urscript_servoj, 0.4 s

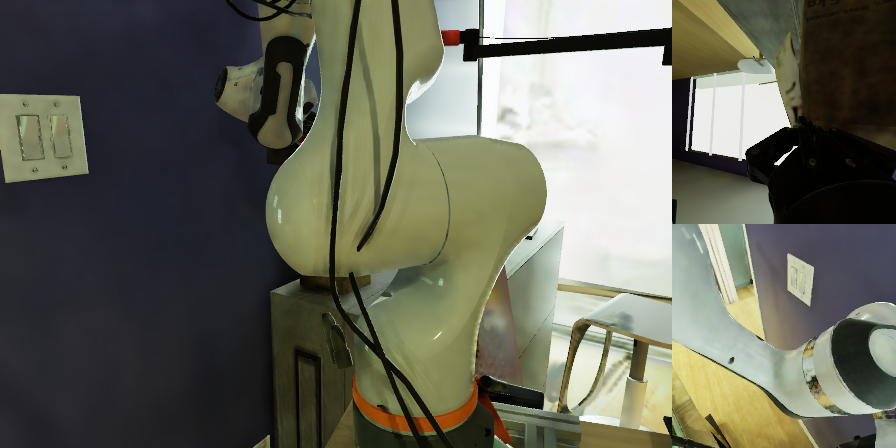R joints -47 22 -7 -100 -75 121 113, 291 -684 366, -50 -78 -39, 84 -54 0, 4. Camera -85 423 460, 34 -91 -23, -94 -35 0
servoj([-0.8137, 0.3814, -0.1190, -1.7428, -1.3109, 2.1104, 1.9809])
rq_move(242)

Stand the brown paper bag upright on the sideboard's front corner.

servoj([-0.8248, 0.1940, -0.1610, -1.9655, -1.3750, 2.1641, 2.0115])
rq_move(255)
